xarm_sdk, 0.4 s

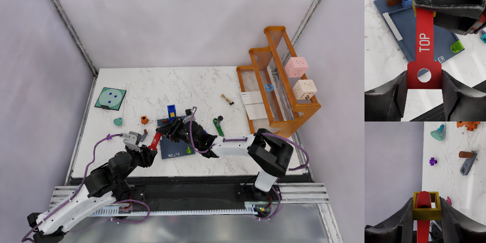R 248 127 154, 61 75 -26, 5 -37 -93, 31. L 155 170 149, 80 -48 -36, -38 -87 31, 41. Camera -167 28 953, 50 0 -87, -1 -100 -1
right.set_servo_cartesian([248.2, 126.7, 154.2, -105.7, -15.2, -34.6])
right.set_gripper_position(302)
left.set_servo_cartesian([155.5, 169.9, 149.1, 139.6, -61.6, 13.1])
left.set_gripper_position(404)

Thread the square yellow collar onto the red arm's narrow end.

right.set_servo_cartesian([237.1, 130.6, 154.4, -105.3, -15.1, -34.8])
right.set_gripper_position(0)
left.set_gripper_position(0)
